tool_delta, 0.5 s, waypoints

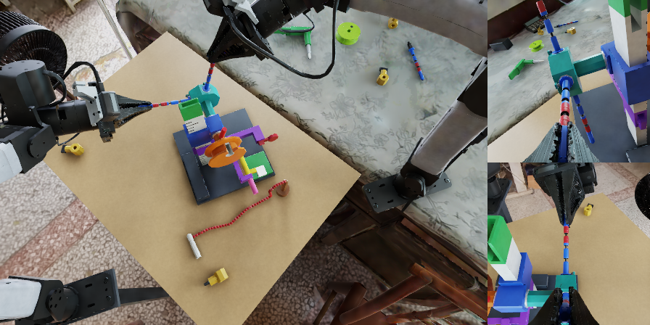R -61 425 372, -82 50 -29, -34 -2 94, 7. L -203 505 319, 90 27 34, 23 35 -91, 7. Camera 709, -2 93 37, 100 2 0

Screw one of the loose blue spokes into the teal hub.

R499500500501499500497 L498498510501499621493
